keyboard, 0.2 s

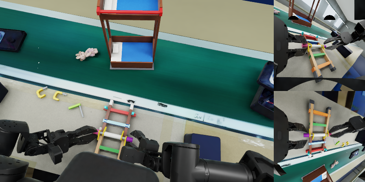R -20 839 124, -42 82 40, 24 -32 92, 37. L -194 839 153, 80 50 34, -13 69 -71, 22. Camera 881, 0 92 39, 100 0 0

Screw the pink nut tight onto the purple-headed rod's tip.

R> d1 w2 i10 l2 L> x22
